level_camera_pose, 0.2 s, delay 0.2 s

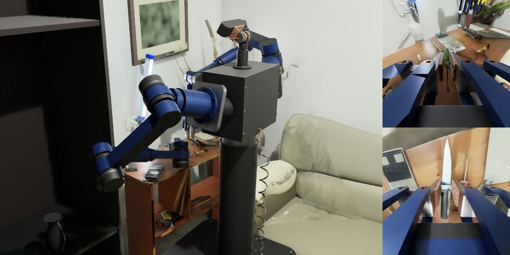R -4 801 2057, 0 100 0, 87 0 48, 19. L -71 780 1806, -9 47 88, 99 -1 10, 11. Camera 844, 0 34 94, 100 0 0
R499700764500600500587500548019 L482695702491547588599499510011

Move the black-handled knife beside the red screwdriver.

R500705764501600500587500549031 L482695702491547588599499510000
